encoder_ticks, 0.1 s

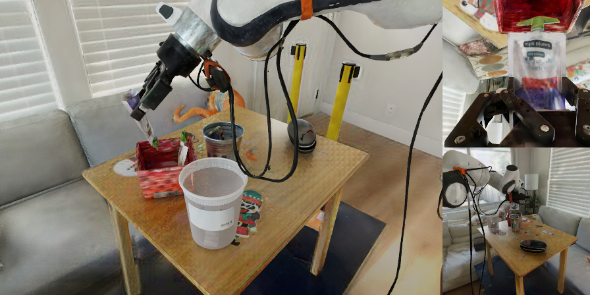R joints -12 26 32 -84 13 142 -40, 782 241 196, 47 48 -74, -71 70 0, 67. Camera 328 590 435, 49 -70 -52, -82 -57 0
1909,2342,2407,1090,2194,3669,1593,67

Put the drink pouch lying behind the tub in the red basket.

1935,2340,2379,1026,2159,3753,1642,27
